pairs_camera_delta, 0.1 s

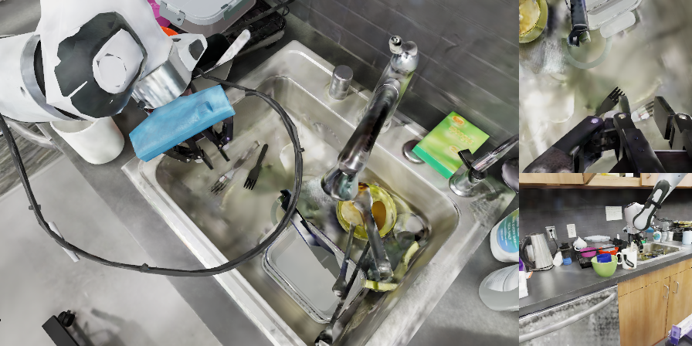R -76 -27 593, 35 57 75, -89 45 8, 29. Camera 560, 0 -45 -89

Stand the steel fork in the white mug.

position x=+8 y=+2 z=+26 rotation rx=+6.1 ry=-0.7 rz=+7.6
